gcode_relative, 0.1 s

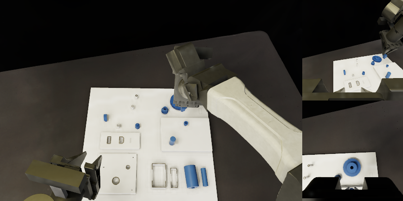R 432 -168 95, 48 -15 -86, -30 -95 0, 9. L 314 100 166, 85 -47 -26, -48 -88 3, 35. Camera 141 20 744, 44 -14 -89, -25 -97 3

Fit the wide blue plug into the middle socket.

T1 G91 G1 X-1.8 Y10.4 Z1.4 A0.1 B0.0 C-1.4 S0.0
T2 G91 G1 X0.9 Y-6.6 Z-2.2 A-0.4 B-1.4 C-1.0 S26.5
